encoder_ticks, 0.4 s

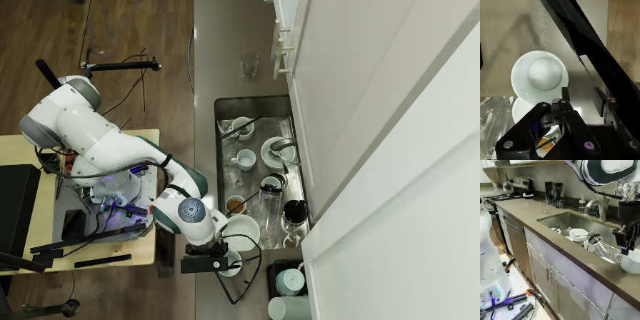R joints -19 -5 -23 -127 -9 131 -123, 396 -388 115, 6 -17 -98, -100 3 -6, 37. Camera 477 -586 1220, 4 45 -89, 100 -8 0
1833,1986,1783,603,1943,3543,644,37

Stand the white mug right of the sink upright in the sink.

1832,2017,1775,620,1970,3573,606,36
